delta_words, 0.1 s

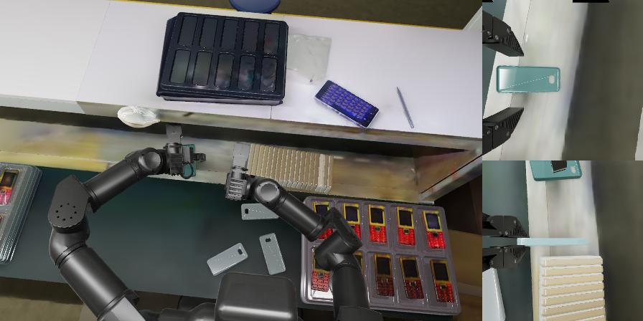R 4 1172 430, -5 94 34, 98 10 -14, 12. L -179 1179 526, -1 94 34, 100 -2 8, 87. Camera 1245, 2 91 41, 100 -2 0

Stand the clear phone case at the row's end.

R right 6 down 5 away 8 cw 1 tipright 5 close 12 L left 6 away 3 ccw 1 tipleft 1 open 1
